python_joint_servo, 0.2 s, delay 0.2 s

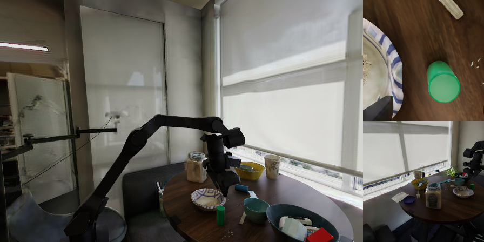R joints -15 126 119 -76 0 0, 441 -120 121, 13 -4 -99, -27 -96 1, 55. Camera 68 -542 410, 46 89 -7, 89 -46 -2
arm.servo_j([-0.263, 2.192, 2.085, -1.323, 0.005, 0.008])
arm.gripper.move(0.055)

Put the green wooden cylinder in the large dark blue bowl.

arm.servo_j([-0.284, 2.123, 1.896, -1.205, 0.004, -0.004])
